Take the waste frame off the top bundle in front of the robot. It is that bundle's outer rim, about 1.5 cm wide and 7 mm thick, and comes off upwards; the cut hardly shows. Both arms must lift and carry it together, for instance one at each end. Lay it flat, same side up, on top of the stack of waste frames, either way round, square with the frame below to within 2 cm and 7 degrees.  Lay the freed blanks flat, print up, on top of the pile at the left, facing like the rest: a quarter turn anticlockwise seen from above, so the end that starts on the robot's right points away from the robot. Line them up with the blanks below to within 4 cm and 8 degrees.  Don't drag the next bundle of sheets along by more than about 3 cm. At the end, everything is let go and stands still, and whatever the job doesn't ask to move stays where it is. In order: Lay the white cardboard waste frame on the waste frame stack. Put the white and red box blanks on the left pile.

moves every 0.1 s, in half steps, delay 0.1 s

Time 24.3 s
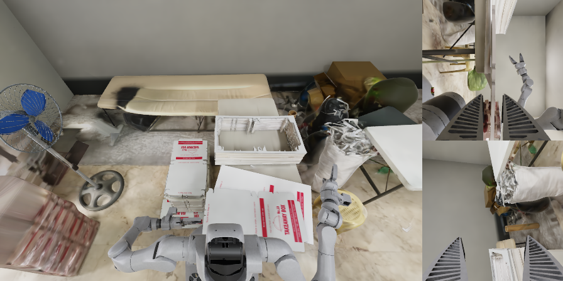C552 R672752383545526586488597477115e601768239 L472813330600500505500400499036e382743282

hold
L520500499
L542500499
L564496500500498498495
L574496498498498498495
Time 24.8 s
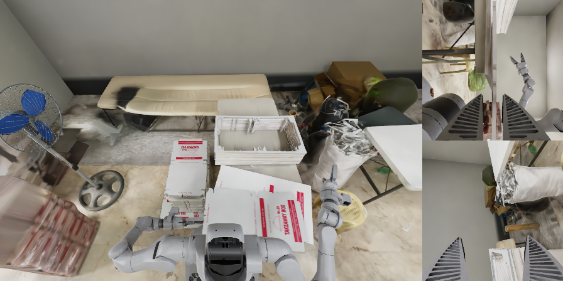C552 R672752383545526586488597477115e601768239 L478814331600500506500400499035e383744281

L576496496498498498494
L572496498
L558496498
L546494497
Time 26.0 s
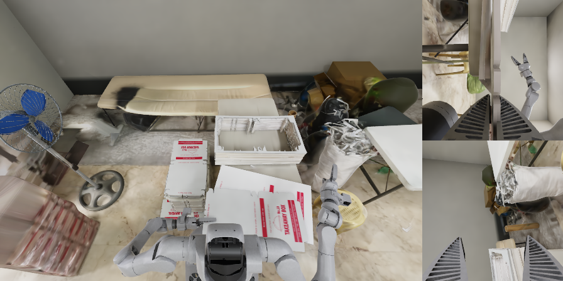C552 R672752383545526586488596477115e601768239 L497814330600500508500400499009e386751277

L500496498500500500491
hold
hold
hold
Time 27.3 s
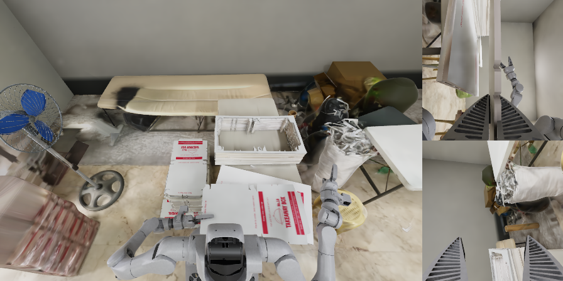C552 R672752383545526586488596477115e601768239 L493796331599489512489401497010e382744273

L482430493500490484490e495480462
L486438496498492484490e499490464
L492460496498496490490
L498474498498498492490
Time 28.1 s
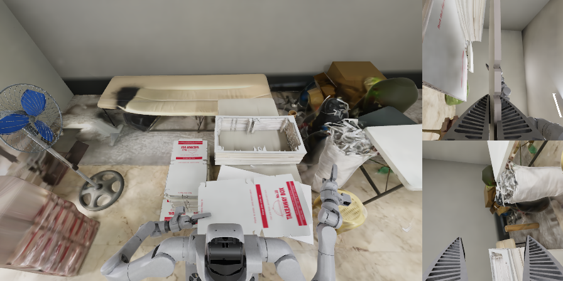C552 R672752383545526586488596477115e601768239 L490785330597481517482402496011e381739267

L500486502
L500492502
L500496500
hold
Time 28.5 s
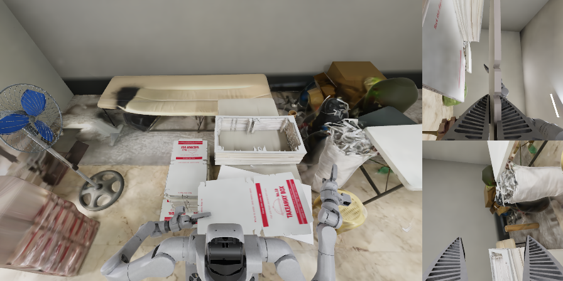C552 R672752383545526586488596477115e601768239 L490783330596480518480402496011e381739266

hold
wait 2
L478488511502492500490
L455478521502482498490
L435474530500472498490
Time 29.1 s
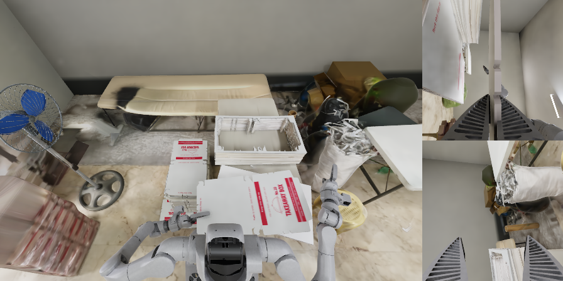C552 R672752383545526586488596477115e601768239 L487781332596479521480402494011e381737264

L431480530498470498490
L431492542496466500490e512494422
L435500550496462500490e520506421
L438504560496460500490
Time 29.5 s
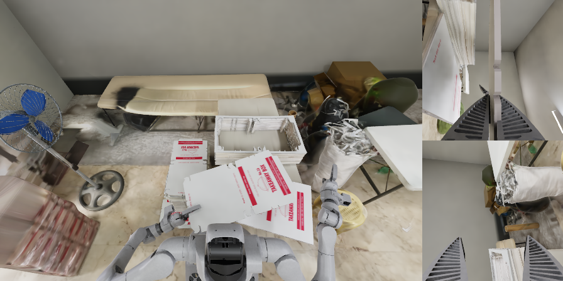C552 R672752383545526586488596477115e601768239 L473776341588477541480403490011e382734253

L442502564498460502490
L444506564498460504490
L444504562498460502490
L442504562498462502490
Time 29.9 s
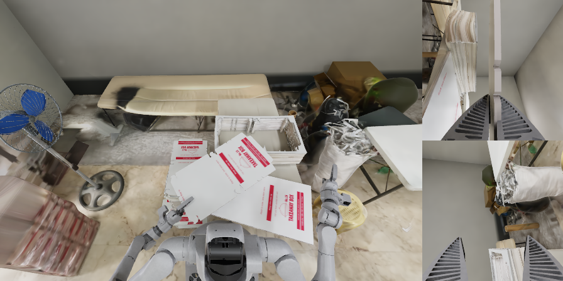C552 R672752383545526586488596477115e601768239 L462776354573478565483402486011e386736241

L442502564500462502490
L442502564500460504490e541532453
L444500564500460502490e547538455
L444498564500460502490
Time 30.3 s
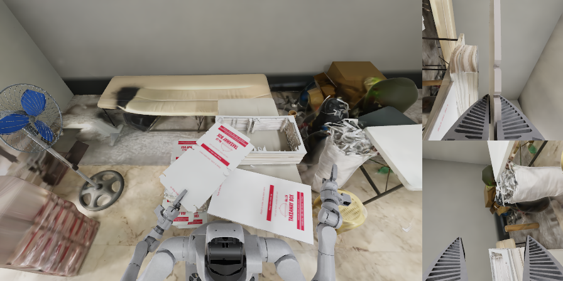C552 R672752383545526586488596477115e601768239 L451776367553480582488402483011e393740232

L442496566500460502490
L442496566500460502490
L442496568500462502490
L448508573500462504490
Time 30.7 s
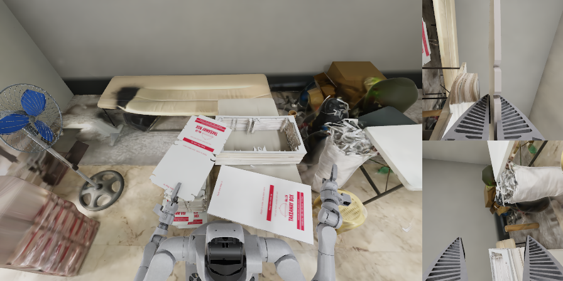C552 R672752383545526586488596477115e601768239 L439777380528481594493402482011e403750227

L452520577498462504490
L462542579496464504490
L470558579496466506490
L492582570492476506490
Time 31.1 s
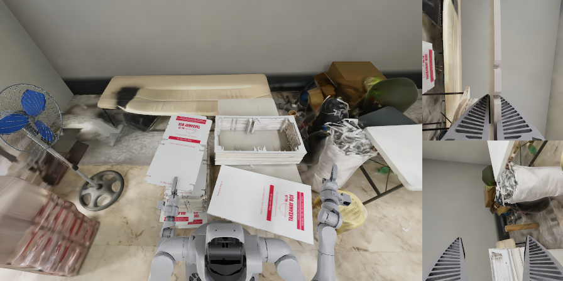C552 R672752383545526586488596477115e601768239 L432785394504484599498401484011e414764232

L504590562492484506490
L516594554492488506490e554556558
L519596551490490506490e556550558
L519594549490490504490
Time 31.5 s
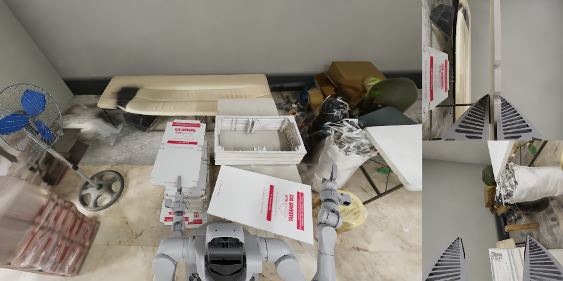C552 R672752383545526586488596477115e601768239 L433804405493491599500400491011e424777244

L521598549490492504490
L521598547492494504490
L519594547492494506490
L519596541492496506490
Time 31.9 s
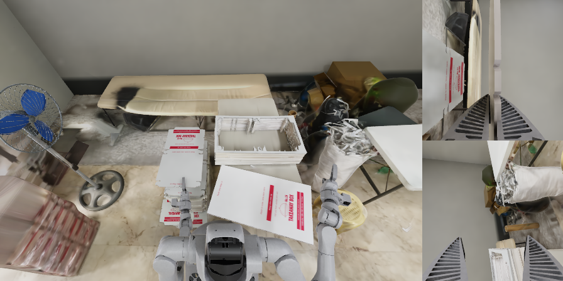C552 R672752383545526586488596477115e601768239 L437826413487499599500400499011e432784256

L519596537492498504490
L515586530492500504490
L513576524494500504490
L509560520496502504490
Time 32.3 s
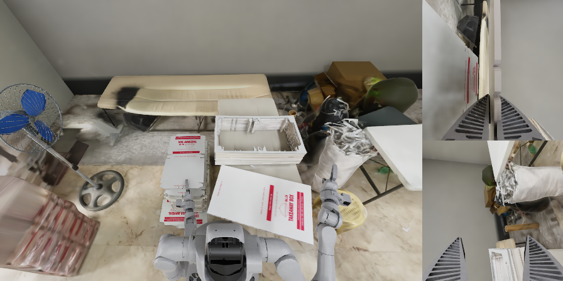C552 R672752383545526586488596477115e601768239 L439846418485506599500400506011e437787270

L511548518496502502490
L510530516e513502534
L508520512
L508506510
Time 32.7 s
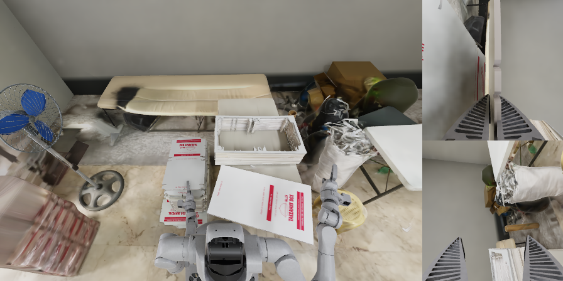C552 R672752383545526586488596477115e601768239 L440856420484508598500400508011e439787278

L510500508
L506494504
L504496502
L504496502
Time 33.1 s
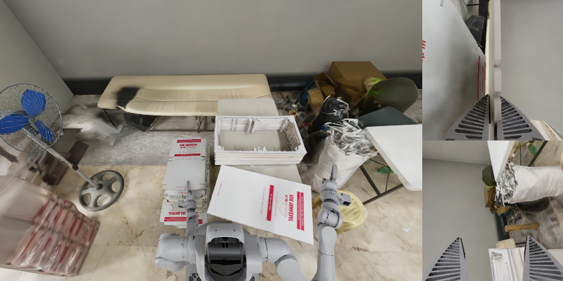C552 R672752383545526586488596477115e601768239 L441857421484508598499400508011e440787280

L504496502
hold
hold
hold
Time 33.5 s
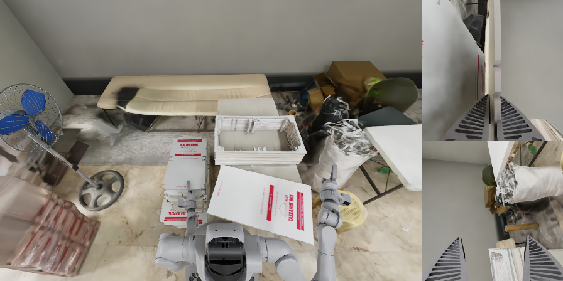C552 R672752383545526586488596477115e601768239 L441857421485508599501400508011e440787281

L500512500
L500526500
L502534502500502500490
L504532504
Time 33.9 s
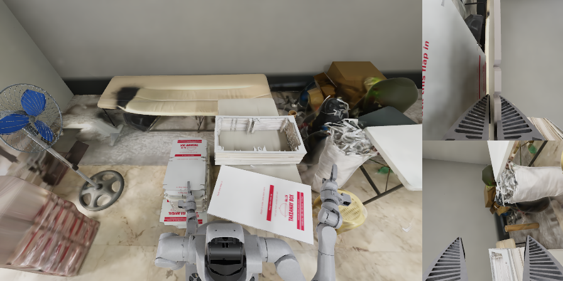C552 R672752383545526586488596477115e601768239 L441860420486508599502400508011e440787283

L502526506492500496514
L498522506484500492512
L500530498478500491526
L500548488474500495517
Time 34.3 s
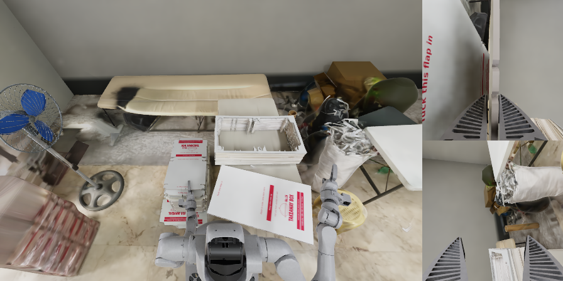C552 R672752383545526586488596477115e601768239 L442863423487513598499401513024e440787285

L500550488474500495522
L500548490476500497514
L502544490478500497512
L502540492480500497506
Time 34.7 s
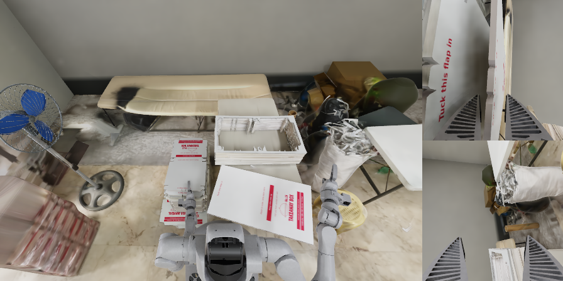C552 R672752383545526586488596477115e601768239 L441869422487528595496404527049e439787280

L503528470488500498500
L503520448494500500500
L505524412
L507522394494502500500
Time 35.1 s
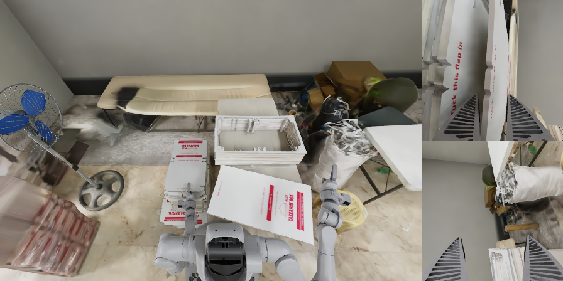C552 R672752383545526586488596477115e601768239 L441871417487532594496405531053e438787275

L507524380494504498500
L506522376494504498500e501482398
L500500500500500500500
L500500500500500500500
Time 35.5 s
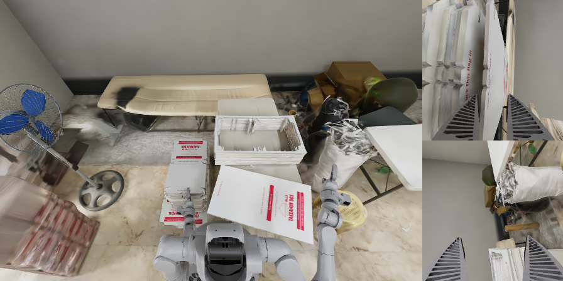C552 R672752383545526586488596477115e601768239 L441870404488530595497405530054e438786263

L503474522
L501512480
L500524484494500498500
L500522488494500498500
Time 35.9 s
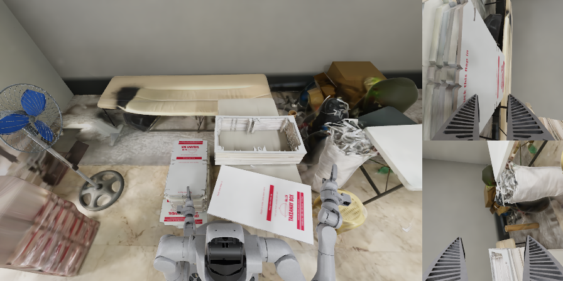C552 R672752383545526586488596477115e601768239 L441865407488526596497404526055e439786263

L500522488494500500500
L500524488494500500500
L500518490
L500512492
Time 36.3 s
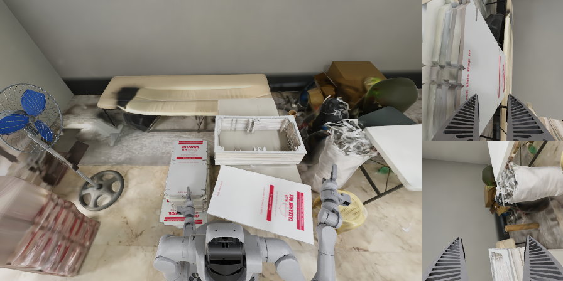C552 R672752383545526586488596477115e601768239 L441867407488527595497404527055e439786263

L500508496
hold
hold
hold
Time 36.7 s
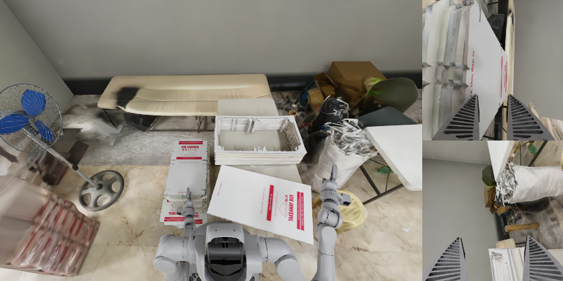C552 R672752383545526586488596477115e601768239 L441868406488529595497404528055e438786262

hold
L502492492500500500540
L503486482500500500540
L503480468500500500508
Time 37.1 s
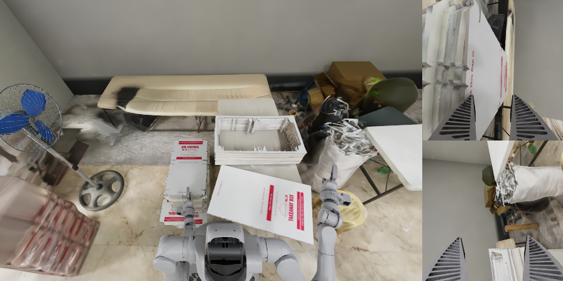C552 R672752383545526586488596477115e601768239 L441867405488529595497404528080e438786261

L503476458500500500489
L504468434500502500500
L504460414498506500507
L507466412498508500530
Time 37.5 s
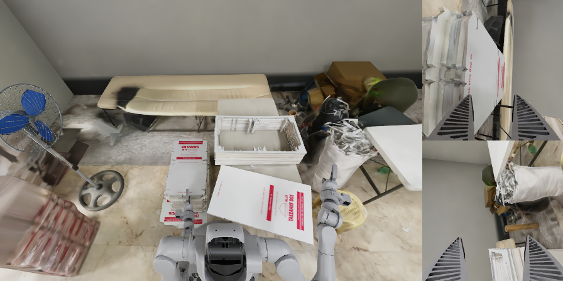C552 R672752383545526586488596477115e601768239 L441861396489528595497404528079e438783250

L506472418498506500527
L502480436500504500526
L501484452500504500515
L499490476500502500508
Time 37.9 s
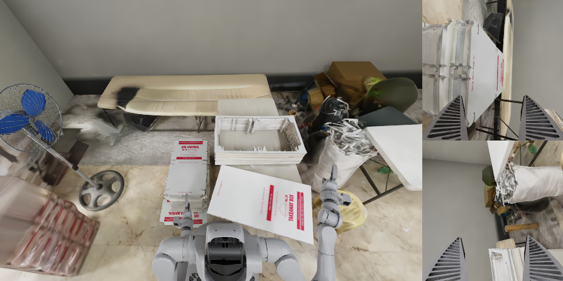C552 R672752383545526586488596477115e601768239 L442856382492529595498404529114e435777237

L498494490
hold
hold
hold
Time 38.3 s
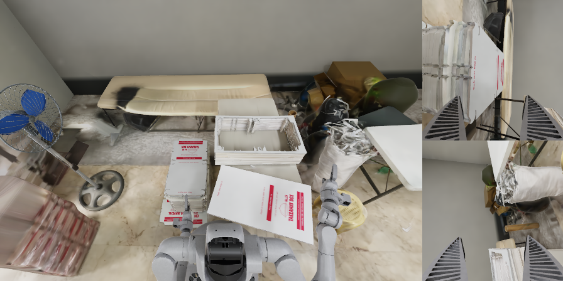C552 R672752383545526586488596477115e601768239 L442855380493529595498404529118e435775234

hold
hold
hold
hold
hold
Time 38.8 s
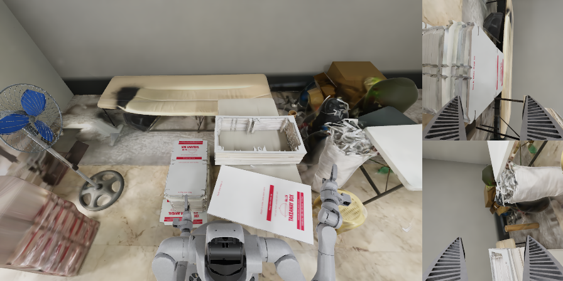C552 R672752383545526586488596477115e601768239 L442855380493529595498404529118e435775234

hold
hold
hold
hold
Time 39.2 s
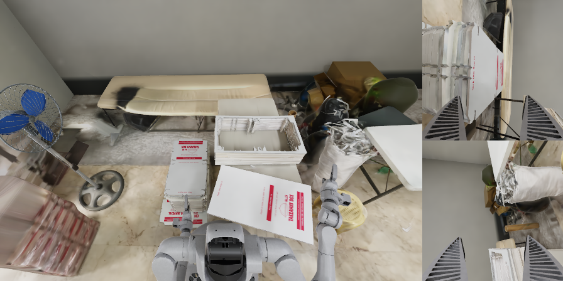C552 R672752383545526586488596477115e601768239 L442855380493529596498404529118e435775234

hold
hold
hold
hold
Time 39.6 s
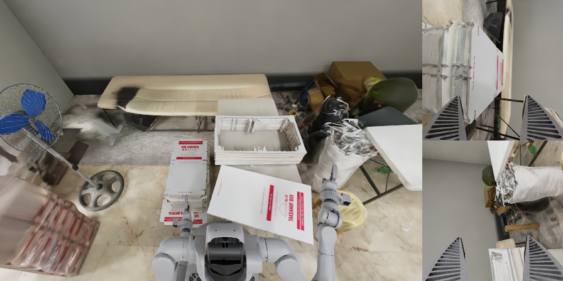C552 R672752383545526586488596477115e601768239 L442855380493529596498404529118e435775234

done
